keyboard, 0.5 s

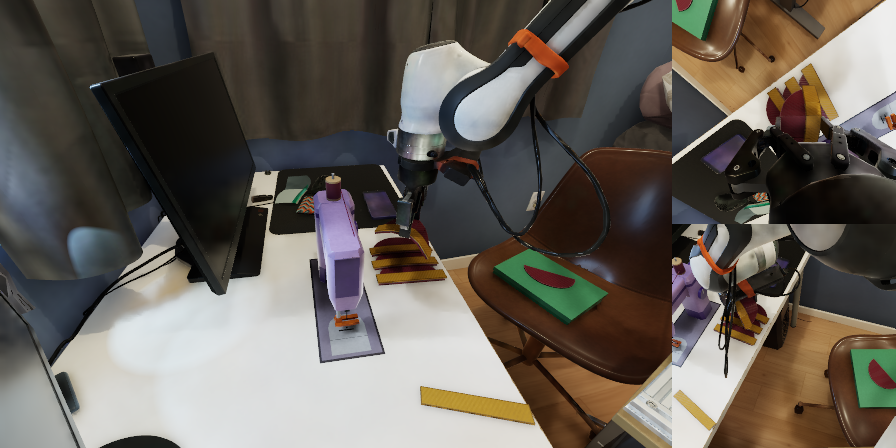R 157 368 543, 1 100 1, -48 1 -88, 69. Camera 460, -1 55 83, 100 2 0

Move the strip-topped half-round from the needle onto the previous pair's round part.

> a7 f10 w59 q20 x11
